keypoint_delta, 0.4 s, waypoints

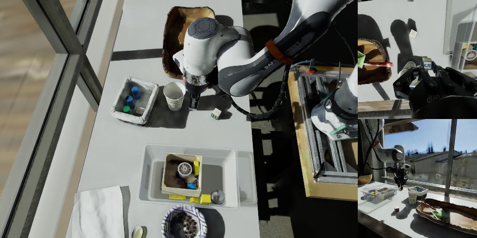R 54 744 448, -1 100 1, -17 1 -99, 30. Camera 904, 0 89 46, 100 0 0

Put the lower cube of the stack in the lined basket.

R329499572502501468508500527
